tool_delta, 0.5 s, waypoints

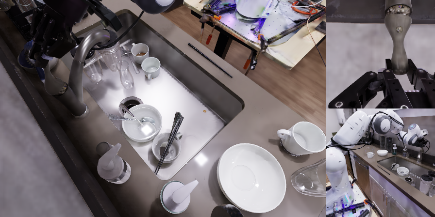R -276 294 278, -60 59 -54, 68 0 -74, 27. Camera 536, 0 89 46, 100 0 0

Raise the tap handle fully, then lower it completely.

R535504478500499500473
